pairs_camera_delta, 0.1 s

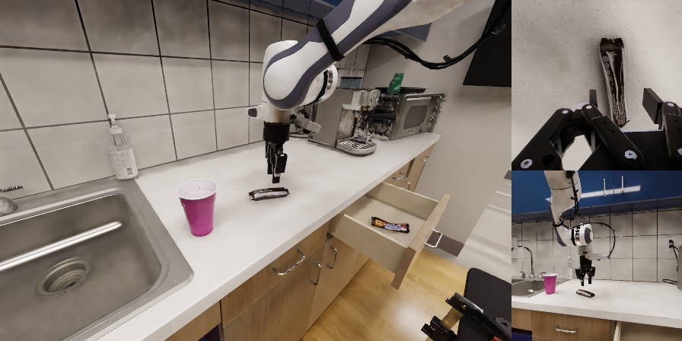R 54 16 626, -2 90 44, 19 43 -88, 54. Camera 541, 2 -91 -42

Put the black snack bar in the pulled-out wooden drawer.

position x=-12 y=+1 z=-7 rotation rx=-0.9 ry=-0.4 rz=-0.9 grip=-1
